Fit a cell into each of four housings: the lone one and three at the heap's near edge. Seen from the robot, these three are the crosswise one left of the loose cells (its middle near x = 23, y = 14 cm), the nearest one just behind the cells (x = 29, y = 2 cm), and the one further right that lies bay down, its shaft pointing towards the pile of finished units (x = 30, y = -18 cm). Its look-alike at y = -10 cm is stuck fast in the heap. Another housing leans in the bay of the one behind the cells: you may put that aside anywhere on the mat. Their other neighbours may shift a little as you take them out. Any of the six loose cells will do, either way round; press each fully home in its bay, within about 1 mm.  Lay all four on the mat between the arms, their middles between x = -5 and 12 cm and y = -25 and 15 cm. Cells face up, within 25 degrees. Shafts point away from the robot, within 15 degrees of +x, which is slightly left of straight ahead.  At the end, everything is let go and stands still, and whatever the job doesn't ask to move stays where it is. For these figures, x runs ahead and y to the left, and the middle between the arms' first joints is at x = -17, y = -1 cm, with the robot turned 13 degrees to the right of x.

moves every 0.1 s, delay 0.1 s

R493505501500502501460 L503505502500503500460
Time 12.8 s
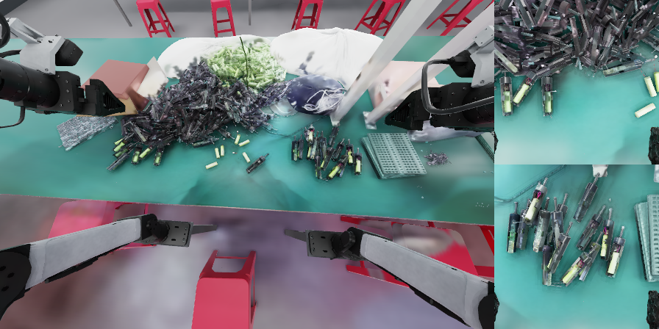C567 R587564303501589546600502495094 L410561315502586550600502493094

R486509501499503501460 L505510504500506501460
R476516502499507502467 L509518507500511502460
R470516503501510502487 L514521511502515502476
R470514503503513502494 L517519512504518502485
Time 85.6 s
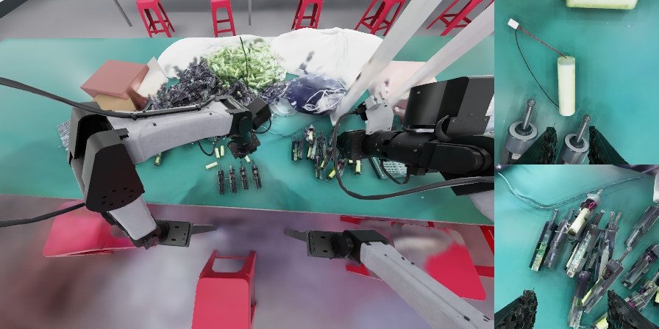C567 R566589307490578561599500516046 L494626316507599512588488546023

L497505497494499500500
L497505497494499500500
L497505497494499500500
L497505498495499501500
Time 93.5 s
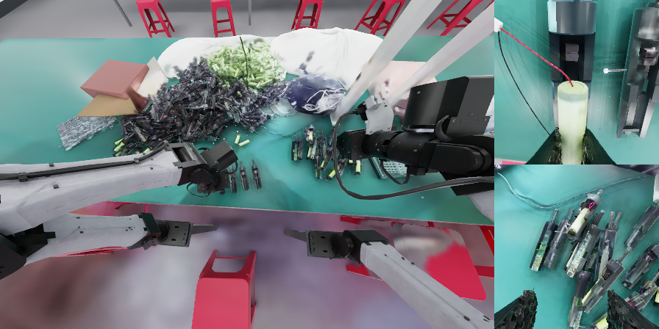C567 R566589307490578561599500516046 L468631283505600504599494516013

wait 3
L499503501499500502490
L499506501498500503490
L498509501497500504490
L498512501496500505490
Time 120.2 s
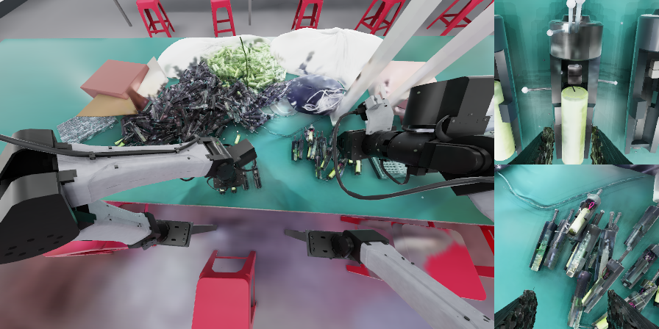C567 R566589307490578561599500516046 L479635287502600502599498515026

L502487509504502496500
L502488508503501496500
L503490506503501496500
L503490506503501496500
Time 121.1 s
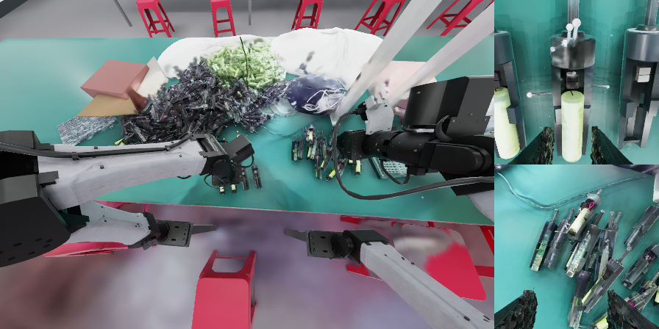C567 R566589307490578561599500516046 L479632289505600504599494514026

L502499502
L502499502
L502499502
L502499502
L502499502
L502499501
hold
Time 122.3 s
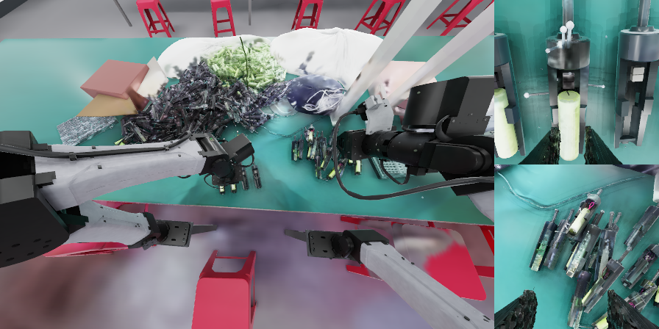C567 R566589307490578561599500516046 L480632289506600504599494514008

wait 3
L500503500
L500505500499500501500
L500511500497500503500
L499517500496500505500
L498520499495500506500
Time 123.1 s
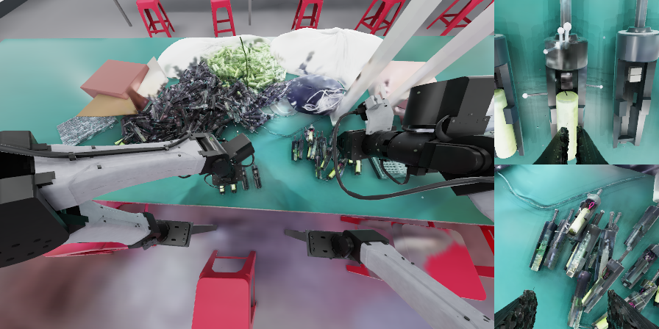C567 R566589307490578561599500516046 L481631290506600505599493514008

L495524496494500507500
L489526492494500508500
L485527489493500509500
L476536482491500512500
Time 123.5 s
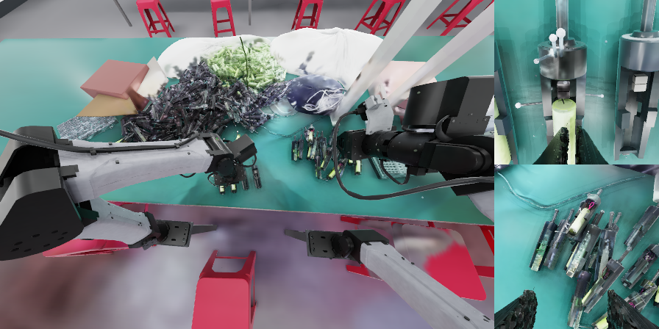C567 R566589307490578561599500516046 L480634290504600503599496514008

L469543476488500515500
L466546474487500516500
L461551470486500518500
L457555468485500519500
L459553469485500519500
L459552469486500519500
L456554467485500519500
L456553467485500519500
L457553467485500519500
L456553467485500519500
L456553467485500519500
L457552467485500519500
L456552467485500520500
L456552467485500520500
L457552467485500519500
L457552467485500519500
L457552467485500519500
L456552467485500519500
L457552467485500519500
L457552467485500519500
L500500500500500500500
hold
L499503499
L499504499
L499499499499500501500
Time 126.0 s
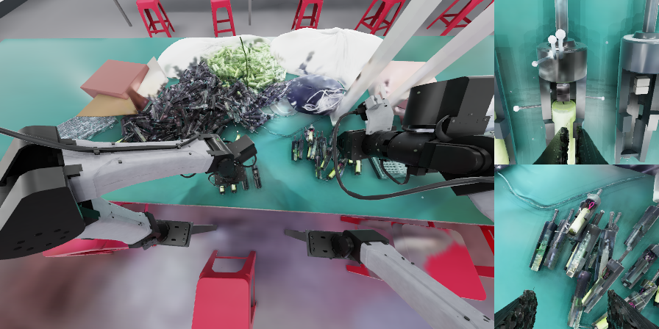C567 R566589307490578561599500516046 L481635290504600503599496514008

L497495498500500500500
L495488506502502499520
L496480515503504497520
L495482529503507498511
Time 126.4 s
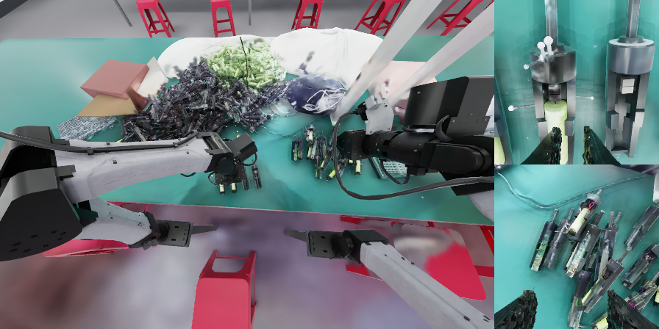C567 R566589307490578561599500516046 L482631293507600506599492513027

L495489537502510501500
L494497538500513504500
L493507536497515507500
L491515534495516509500
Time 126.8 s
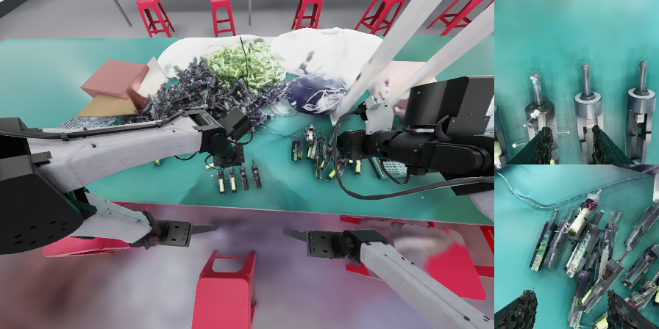C567 R566589307490578561599500516046 L483624309513598513599487505027

L490516533494516509500
L491515521494513508500
L492514521495513507500
L492514522494513508500
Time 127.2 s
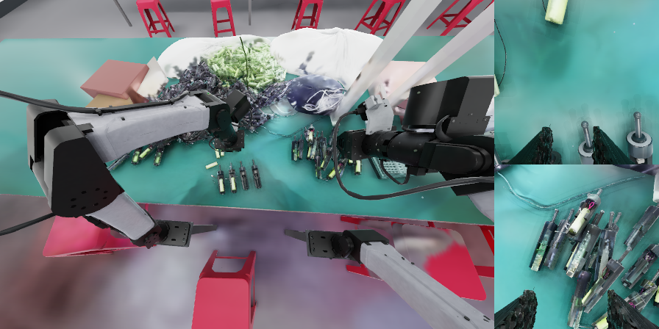C567 R566589307490578561599500516046 L482623321510599512599491494027

L493515528495513508500
L492517523494511507500
L490520515493510508500
L491520509493509507500
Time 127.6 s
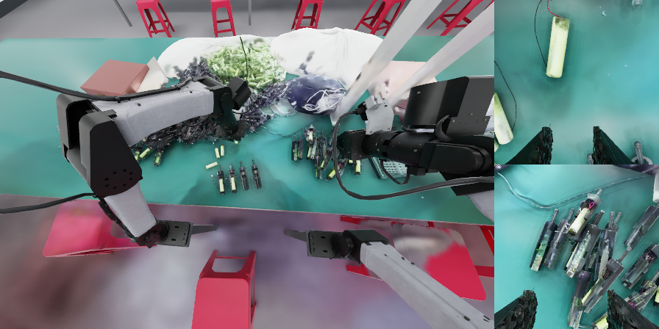C567 R566589307490578561599500516046 L483622332509599513599493485027

L493521508493508507500
L493521506493507507500
L493521504493506506500
L492522502493505506500
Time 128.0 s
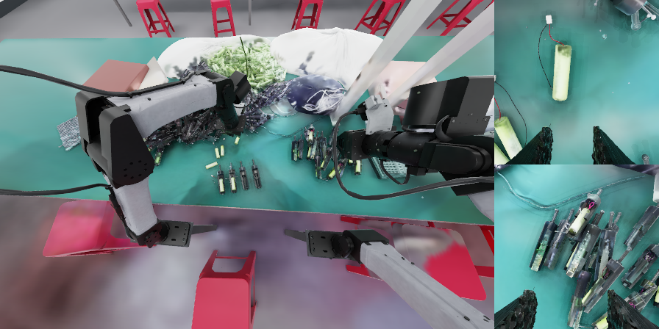C567 R566589307490578561599500516046 L483623338508599512598495479027

L492522501493504506500
L493521499493503506500
L494523498493503506500
L493525497493503506500
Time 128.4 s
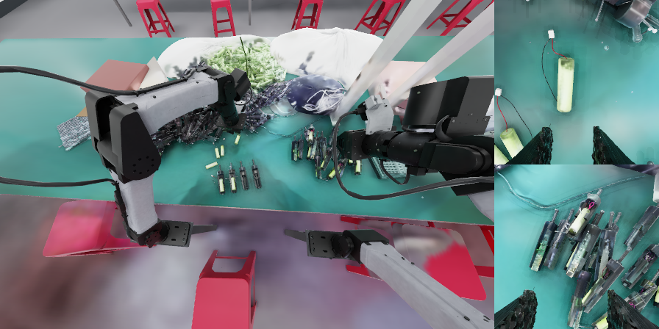C567 R566589307490578561599500516046 L483623340507599512597496476027

L493526497493502506500
L492525496493501505500
L492523495493501505500
L493521494494501505500
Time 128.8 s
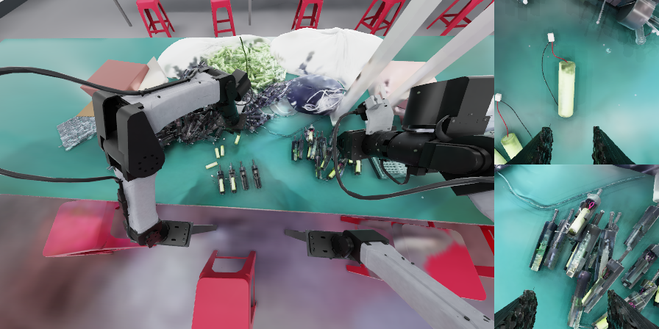C567 R566589307490578561599500516046 L483624341507599511597496475027

L494521494494501505500
L494521494494501505500
L494521494494501505500
L495519494494500504500
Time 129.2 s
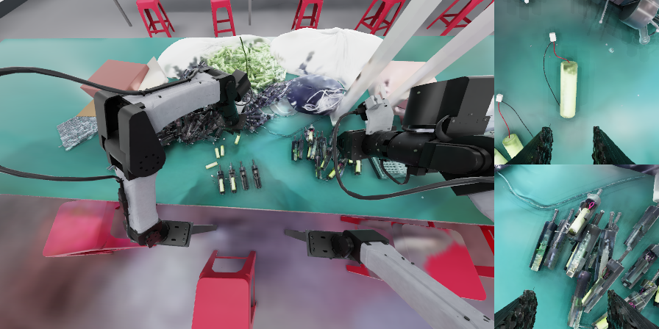C567 R566589307490578561599500516046 L482627340505600508597497474027

L496511496496500503500
L497503498
L499498500
L499498501
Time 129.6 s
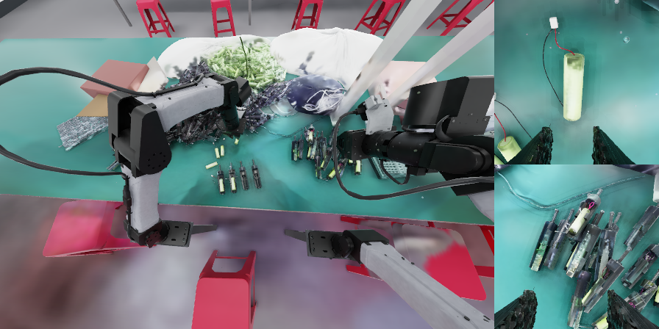C567 R566589307490578561599500516046 L481630339502600504597499474027

L499498501
L500498501
L500498501
L500498501
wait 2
L500502501
L501506502500501500500
L501513503499502501500
L501518503498502502500
L501522504497502502500
L501519502497502502500
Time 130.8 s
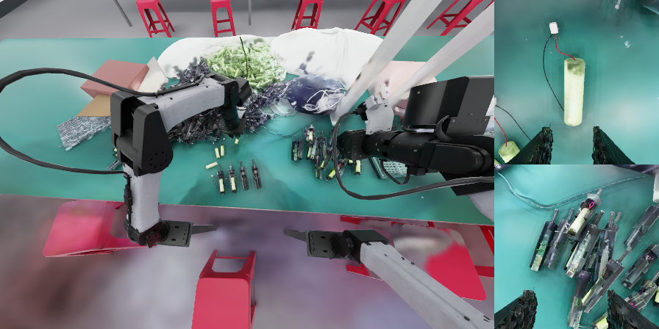C567 R566589307490578561599500516046 L481631340502600504596499473027

L500516501498501501500
L500514500498501501500
L500514500
L500517500497500502500
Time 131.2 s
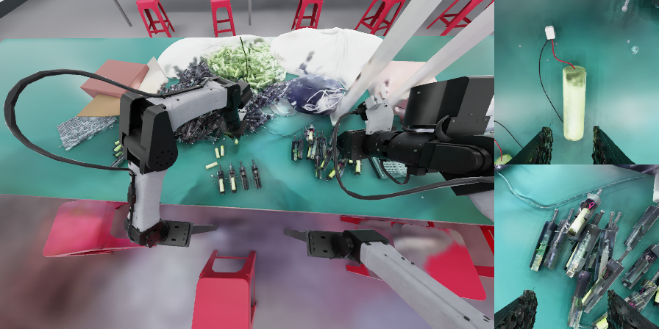C567 R566589307490578561599500516046 L481635340500600502596500472027

L501516501
L501515501
L499514498
L499511498
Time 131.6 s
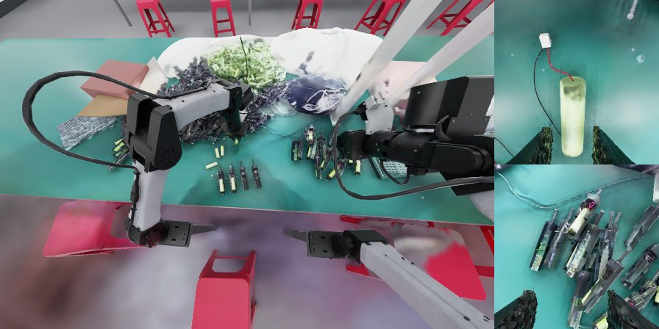C567 R566589307490578561599500516046 L481637341500600501596501472027

L499511498
L499511498
L499511498
L499511498
L499511498
L499510498
L499507499
L500504499
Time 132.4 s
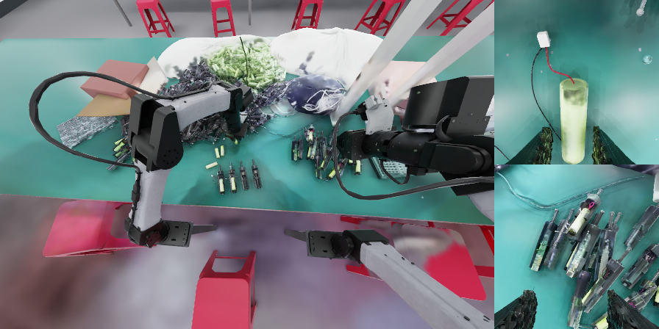C567 R566589307490578561599500516046 L481639340499600500596501472027

L500503500
L500503499
hold
hold
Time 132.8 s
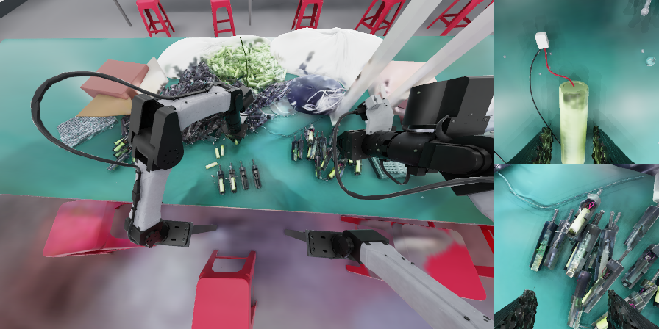C567 R566589307490578561599500516046 L481640340499600500596501472027

hold
hold
L500499500500500500473
L500499500500500500473
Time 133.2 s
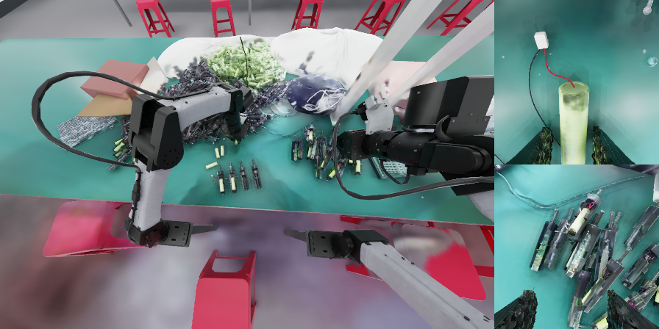C567 R566589307490578561599500516046 L481640340499600500596501472014

L500499500500500500487
L500499500500500500487
L500499500499500500487
L500494500500500500490
L500489500501500499490
L501477499504500497490
L501465497506499496490
L504460483506496495490
L509455473507492494490
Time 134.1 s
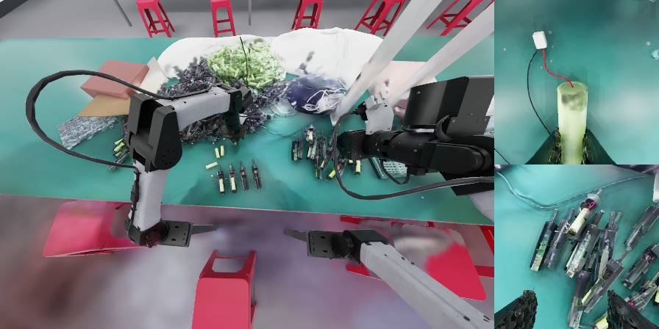C567 R566589307490578561599500516046 L480639338498600499596501472013

L511459479507493493490
L518465476507492493490
L521474471506490493490
L520479461504488494490
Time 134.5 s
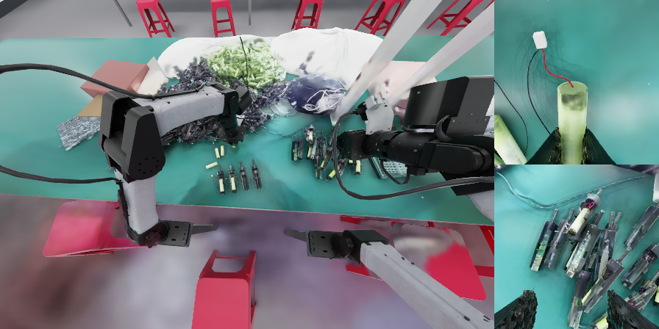C567 R566589307490578561599500516046 L480634329500600501598500480013

L518478472504490493490
L520475475506489492490
L520476473506488491490
L519477463504486492490
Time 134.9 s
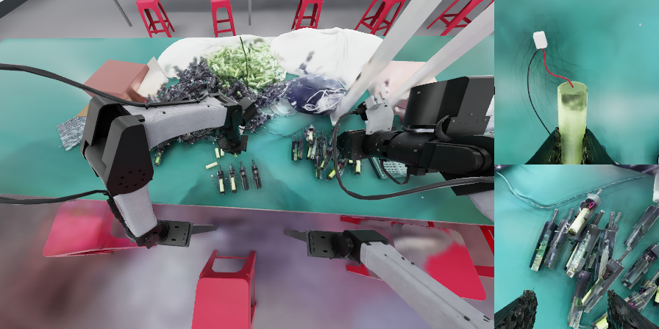C567 R566589307490578561599500516046 L482633319500600501599500489014

L519477472504490492490
L520478472504489492490
L519479469504488491490
L518480460503486492490
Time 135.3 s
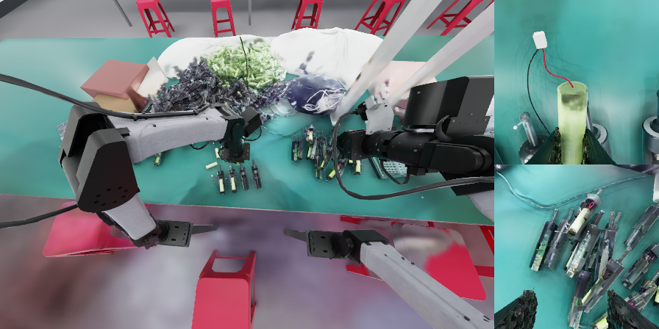C567 R566589307490578561599500516046 L485632309501600502600499499014

L518479470503490492490
L518480474503490492490
L515483477503489492490
L513485474502490493490
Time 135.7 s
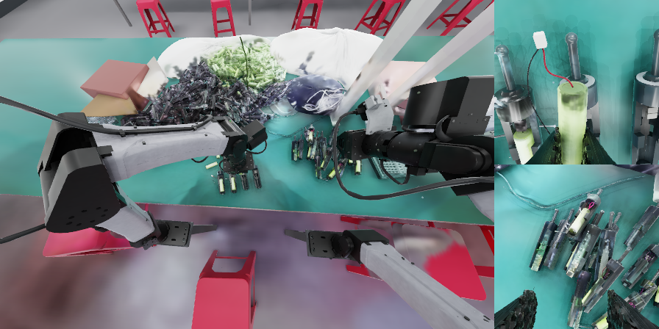C567 R566589307490578561599500516046 L488631298502600502600498508014

L515484475502492493490
L514483483502493493490
L511487488502494494490
L509490490501495495490
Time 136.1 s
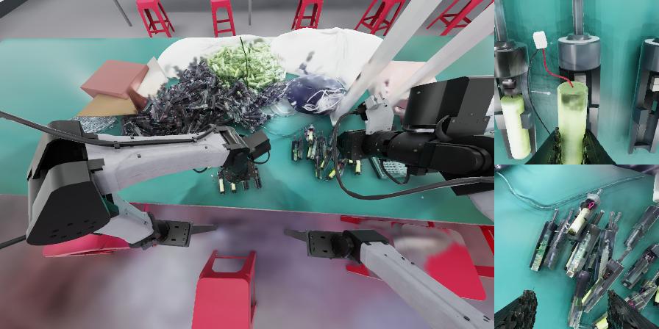C567 R566589307490578561599500516046 L489632292503600502599497515014

L509491490501497496490
L509492490501498496490
L508493491501499496490
L507496493500499497490
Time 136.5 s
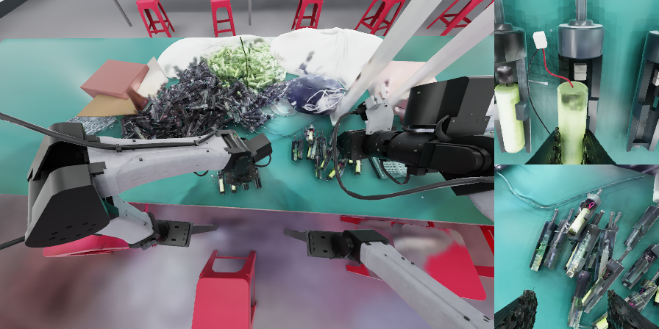C567 R566589307490578561599500516046 L490632290502600502598497519014

L506497495500500498490
L507497496
L506496495
L506496495
L506496495
L506496495
L506496495
L506496496
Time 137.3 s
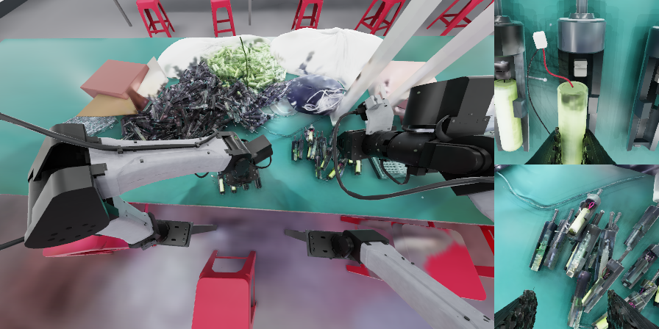C567 R566589307490578561599500516046 L490633289503600502598497519014

L504497498
L503497500
L502497500
L502497500
L501497500
L501497500
L501497500
L501497500
L501497500
L501497500
L501497500
L501497500
L501497500
L501498500
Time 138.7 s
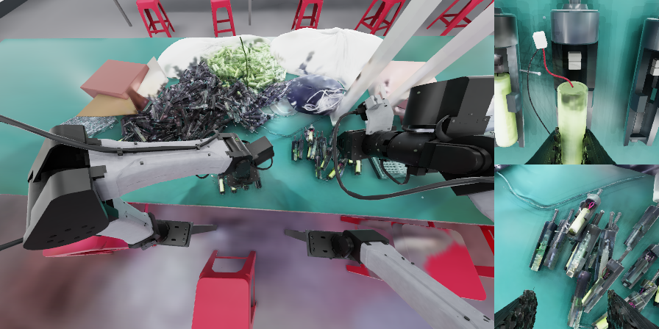C567 R566589307490578561599500516046 L491632288503600502598496519014

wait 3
L501503500499499501490
L501505499
L501508499498499502490
L502511499498499503490
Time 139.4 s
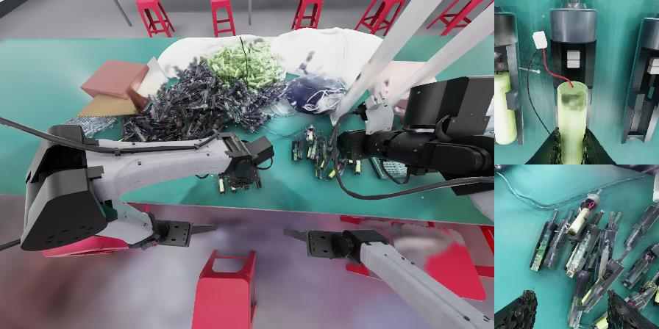C567 R566589307490578561599500516046 L491632288504600502598496520014

L502513499498499504490
L502515499497500504490
L500518499497500505490
L498518499497500506490
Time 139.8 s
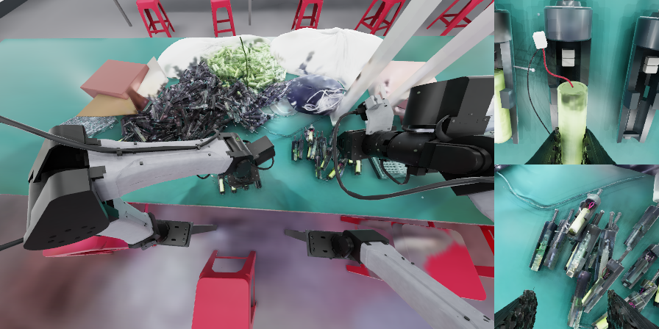C567 R566589307490578561599500516046 L492632288504600502598496520014

L498517499497500505490
L499514499498500504490
L499513499498500504490
L499512499498500504490
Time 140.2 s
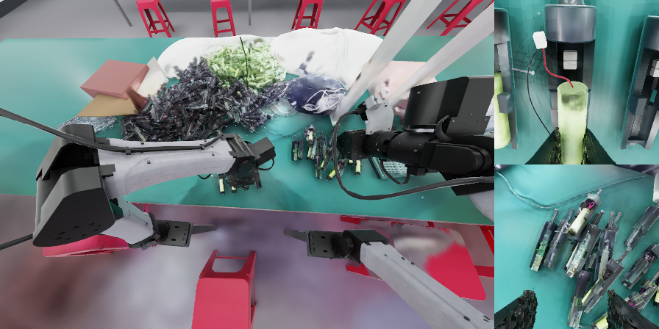C567 R566589307490578561599500516046 L492634288503600501598497520014

L499512499498500504490
L498511499498500504490
L498506499
L499502500
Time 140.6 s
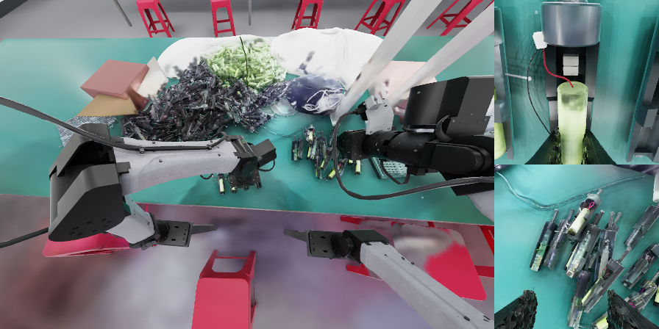C567 R566589307490578561599500516046 L492637288500600500598500520014

hold
hold
L497501499
L497501499
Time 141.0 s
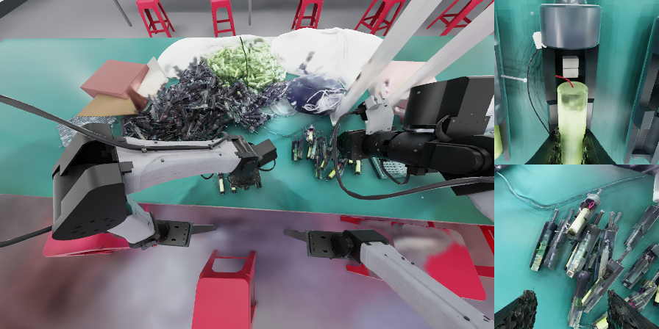C567 R566589307490578561599500516046 L492637288500600500598500520014

L498500499
L498500499
hold
hold
hold
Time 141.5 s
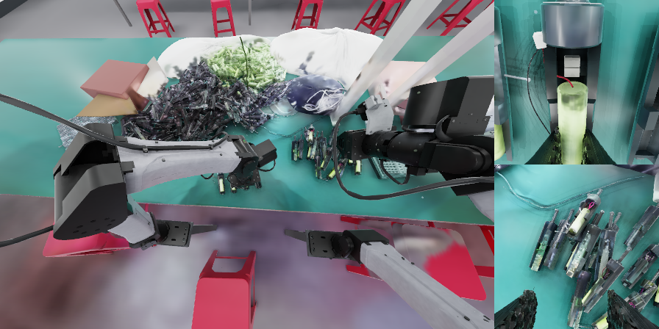C567 R566589307490578561599500516046 L492637288499600499598501520014

hold
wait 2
L500500500500500499514
L500500500500500499508
L500500500500500499506
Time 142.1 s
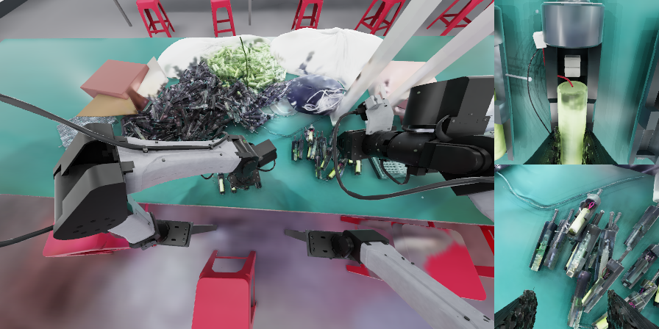C567 R566589307490578561599500516046 L492637288499600499598501520019

hold
hold
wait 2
L500497501501500499505
L499494502502500498505
